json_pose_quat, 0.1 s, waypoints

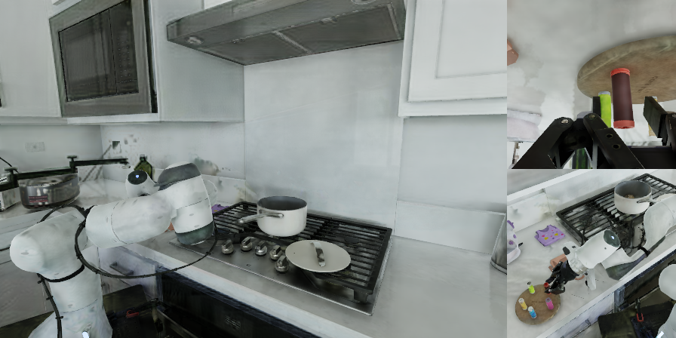R 472 -248 53, 73 -12 -67, 15 99 0, 45. Camera -811 -56 465, 82 -54 -17, -55 -84 -1
{"arm": {"position": [0.472, -0.248, 0.053], "rotation": [0.405, 0.070, 0.911, -0.033], "gripper": 0.045}}

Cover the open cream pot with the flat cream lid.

{"arm": {"position": [0.430, -0.257, 0.093], "rotation": [0.403, 0.068, 0.912, -0.031]}}
